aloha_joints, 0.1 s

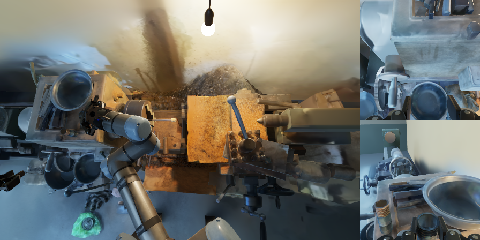R joints -53 -129 -64 -13 125 -16, 700 306 406, 25 90 -36, 96 -27 0, 29. L joints -28 -86 -96 -74 65 58, 462 591 368, 48 0 -88, 0 -100 0, 50. Camera 521 -160 1051, 24 11 -97, 3 -99 -11
[-0.491, -1.499, -1.679, -1.288, 1.136, 1.020, 0.57, -0.916, -2.254, -1.116, -0.221, 2.174, -0.271, 0.33]

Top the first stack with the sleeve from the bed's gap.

[-0.491, -1.499, -1.679, -1.288, 1.136, 1.019, 0.57, -0.894, -2.296, -1.080, -0.209, 2.154, -0.259, 0.01]
